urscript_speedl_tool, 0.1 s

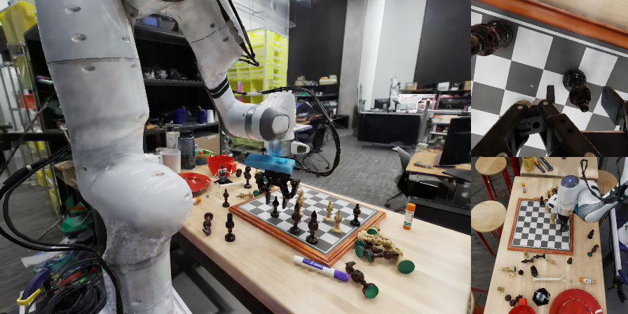R 128 336 682, 0 100 0, -83 0 56, 49. Camera 399, 0 26 97, 100 0 0

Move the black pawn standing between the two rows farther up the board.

speedl(in_tool([0.000, 0.000, -0.003, 0.00, 0.00, 0.00]), a=5)
rq_move(106)
